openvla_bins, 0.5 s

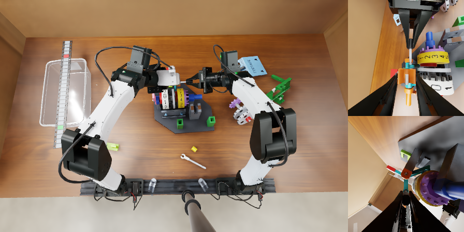R 66 -144 830, -84 -3 54, 7 99 15, 15. L -26 -144 789, 56 -12 82, 8 99 9, 37. Camera 894, -1 -30 -95

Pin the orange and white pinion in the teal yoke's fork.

128 128 127 128 128 128 0 127 127 132 128 128 128 0
